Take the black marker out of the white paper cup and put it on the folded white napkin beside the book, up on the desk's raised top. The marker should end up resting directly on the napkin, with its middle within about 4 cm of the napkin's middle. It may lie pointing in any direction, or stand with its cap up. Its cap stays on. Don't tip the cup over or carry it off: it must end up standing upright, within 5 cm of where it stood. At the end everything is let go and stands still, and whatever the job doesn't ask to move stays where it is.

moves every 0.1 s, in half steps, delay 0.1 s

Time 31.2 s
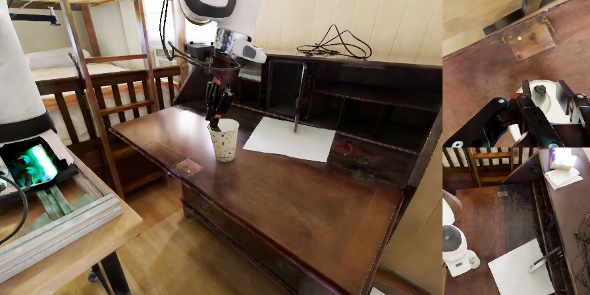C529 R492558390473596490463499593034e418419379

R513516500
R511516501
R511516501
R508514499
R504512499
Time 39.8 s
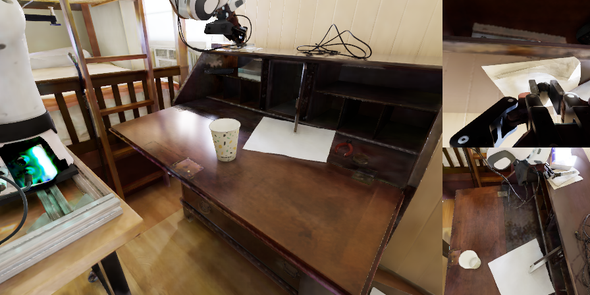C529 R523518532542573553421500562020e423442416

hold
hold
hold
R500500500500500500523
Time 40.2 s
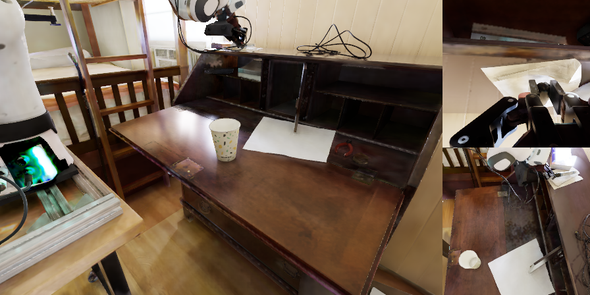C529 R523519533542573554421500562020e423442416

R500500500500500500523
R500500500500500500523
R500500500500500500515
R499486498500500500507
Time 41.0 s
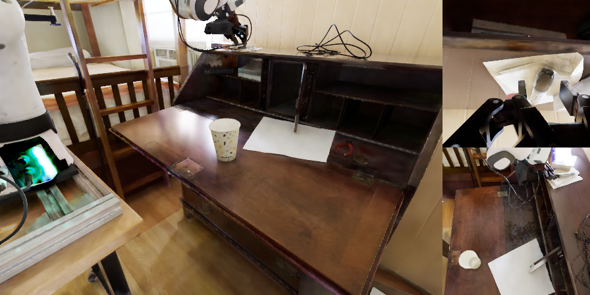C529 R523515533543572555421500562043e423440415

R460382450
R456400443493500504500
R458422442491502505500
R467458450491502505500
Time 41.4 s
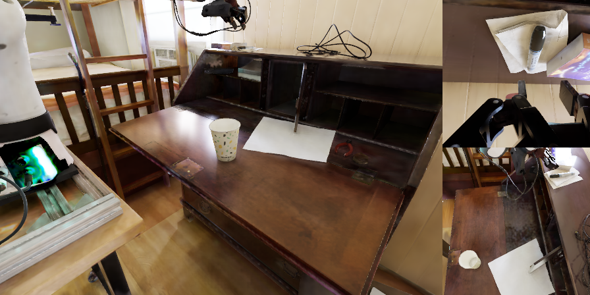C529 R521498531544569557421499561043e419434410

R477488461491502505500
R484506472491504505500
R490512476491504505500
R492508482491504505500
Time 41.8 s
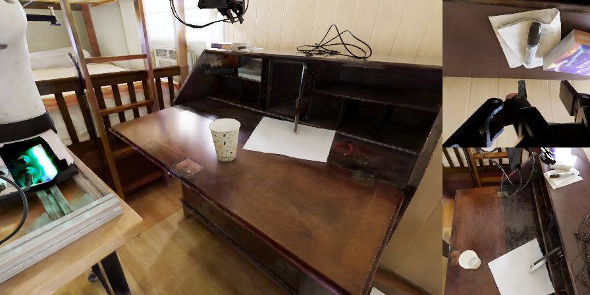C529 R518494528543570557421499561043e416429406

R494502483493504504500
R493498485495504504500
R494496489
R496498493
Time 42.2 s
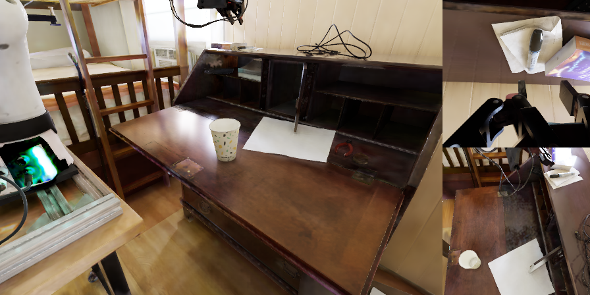C529 R518495526543572554421500562043e415429406

R497500497
hold
hold
hold
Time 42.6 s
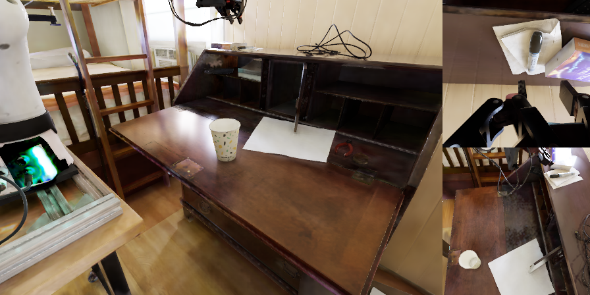C529 R517495525543573554422500562043e415428405

hold
hold
hold
hold
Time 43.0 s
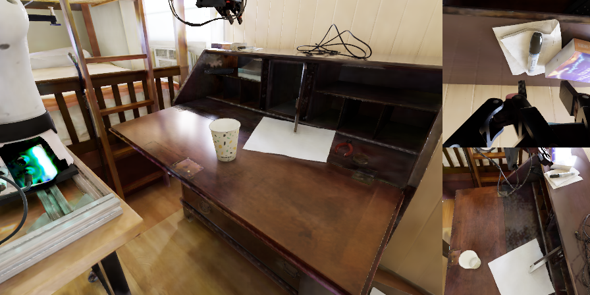C529 R517495525542573554422500562043e415428405

hold
hold
hold
hold
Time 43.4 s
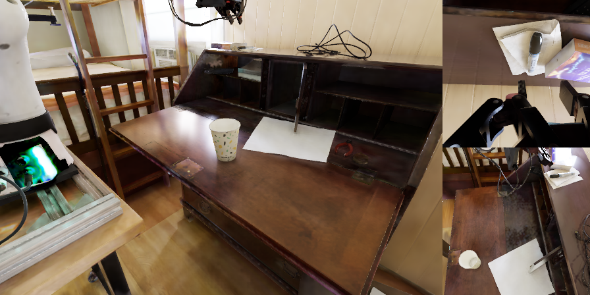C529 R517495525542573554422500562043e415428405

hold
hold
hold
hold
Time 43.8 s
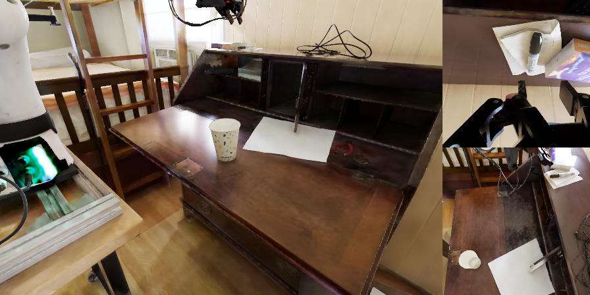C529 R517495525542573554422500562043e415428405

done
